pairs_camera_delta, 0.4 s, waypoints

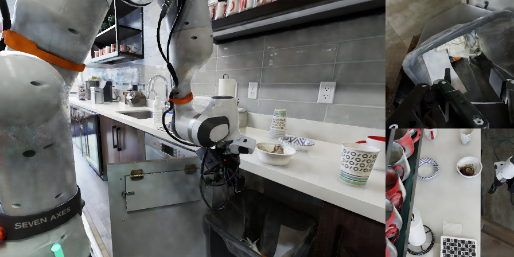R 148 222 690, 17 92 35, -28 -29 91, 57. Camera 269, 3 -98 -21

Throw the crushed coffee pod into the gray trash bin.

position x=-18 y=-94 z=-34 rotation rx=-1.6 ry=-1.0 rz=+2.3 grip=+31
